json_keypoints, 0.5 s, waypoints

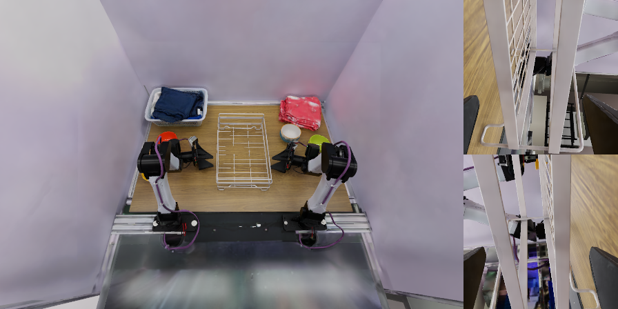R 291 -181 75, 29 95 -8, -7 -7 -100, 85. L 298 144 79, 17 -98 -8, 3 -7 100, 85. Camera -165 49 952, 49 -1 -87, -1 -100 1
{"right": {"points": [255.7, -295.2, 84.8, 294.4, -177.5, 127.3, 287.4, -184.4, 22.6]}, "left": {"points": [277.6, 261.9, 87.7, 299.9, 140.3, 131.0, 296.6, 147.8, 26.2]}}

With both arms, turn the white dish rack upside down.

{"right": {"points": [289.3, -256.6, 85.1, 309.0, -135.2, 130.4, 305.3, -141.1, 25.3]}, "left": {"points": [299.9, 221.8, 81.8, 305.3, 99.2, 127.9, 303.6, 104.9, 22.7]}}
